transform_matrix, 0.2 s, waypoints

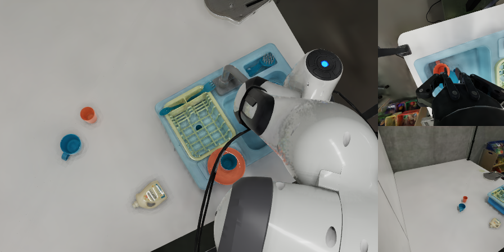R 416 -390 105, -3 1 -100, 26 96 0, 32. Camera 284 -49 1097, 22 -11 -97, -45 -89 0
matrix: -0.964 0.264 -0.026 0.416 0.264 0.964 0.009 -0.390 0.027 0.001 -1.000 0.105; gripper: 0.032

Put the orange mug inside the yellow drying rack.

matrix: -0.961 0.276 -0.005 0.425 0.277 0.961 -0.004 -0.395 0.004 -0.005 -1.000 0.086
